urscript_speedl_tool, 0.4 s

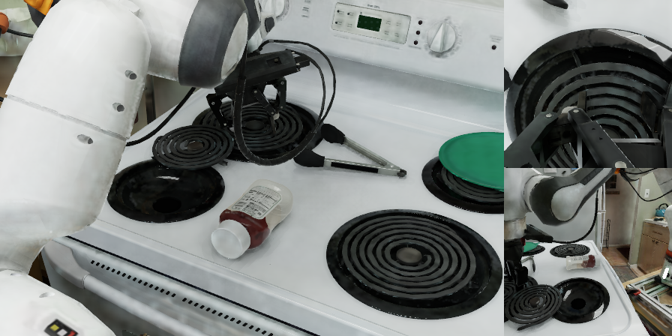R 8 664 1178, 21 98 5, -96 21 -20, 55. Camera 687, 0 53 85, 100 0 0

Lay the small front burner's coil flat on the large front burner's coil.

speedl(in_tool([0.000, 0.034, -0.007, 0.00, 0.00, 0.00]), a=5)
rq_move(94)
